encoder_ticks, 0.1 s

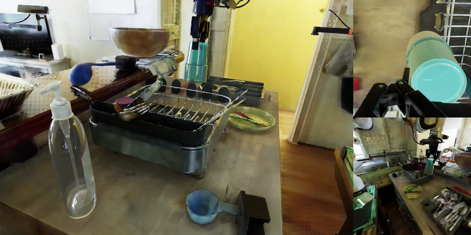R joints -8 21 -13 -86 13 105 -24, 636 -181 254, 1 14 -99, 0 99 14, 68. Camera 386 601 373, 35 -83 -44, -92 -40 3
1952,2288,1905,1067,2192,3244,1773,68

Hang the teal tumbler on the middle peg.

1961,2293,1908,1010,2197,3309,1767,27
